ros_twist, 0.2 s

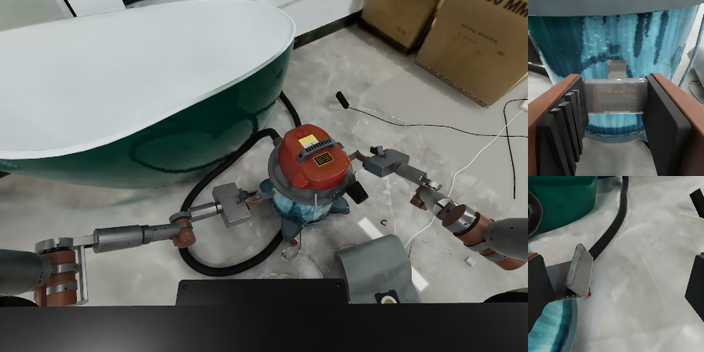R 761 -436 279, 76 45 -47, 45 -89 -12, 72. L 555 21 291, 41 -85 -33, -90 -43 -1, 28. Base. Camera 155 1 1136, 50 -1 -86, -1 -100 1

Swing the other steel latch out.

right_twist: {linear: {x: 0.000, y: 0.000, z: 0.000}, angular: {x: 0.00, y: 0.00, z: 0.00}}
right_gripper: {position: 0.072}
left_twist: {linear: {x: 0.000, y: 0.002, z: -0.003}, angular: {x: 0.00, y: 0.02, z: 0.01}}
left_gripper: {position: 0.024}
cmd_vel: {linear: {x: 0.000, y: 0.000}, angular: {z: 0.00}}
